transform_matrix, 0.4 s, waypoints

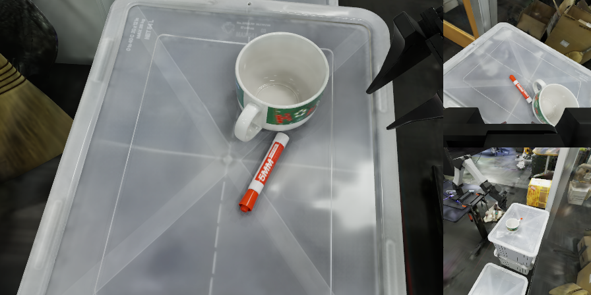R 522 -32 152, 69 21 -69, 45 -87 19, 41. Camera 679 218 529, 3 -45 -89, -100 -6 0
matrix: 0.561 0.454 0.693 0.522 0.442 -0.871 0.213 -0.032 0.700 0.187 -0.689 0.152; gripper: 0.041

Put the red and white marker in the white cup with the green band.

matrix: 0.508 0.552 0.661 0.557 0.532 -0.805 0.264 -0.029 0.677 0.217 -0.703 0.101; gripper: 0.046
